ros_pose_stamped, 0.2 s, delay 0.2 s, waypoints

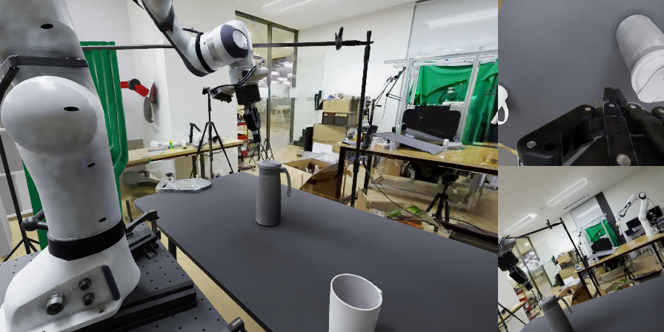R 483 72 334, 6 -24 -97, 81 58 -9, 0. Camera -21 -492 456, 62 74 -27, 77 -64 0
pose: {position: {x: 0.4827, y: 0.0718, z: 0.3338}, orientation: {x: 0.446, y: 0.886, z: -0.093, w: 0.084}}
gripper: {position: 0.0000}

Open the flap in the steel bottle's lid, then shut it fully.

pose: {position: {x: 0.5377, y: 0.0910, z: 0.3038}, orientation: {x: 0.581, y: 0.797, z: -0.115, w: 0.113}}
